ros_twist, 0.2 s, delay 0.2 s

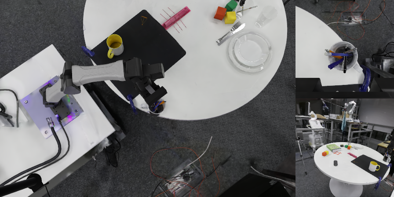R 393 -261 184, 3 -42 -91, -100 -1 -3, 26. Camera 249 -458 1208, 12 16 -98, 80 -60 1

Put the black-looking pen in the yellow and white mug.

twist: {linear: {x: 0.000, y: 0.002, z: 0.000}, angular: {x: -0.01, y: 0.02, z: 0.02}}
gripper: {position: 0.026}
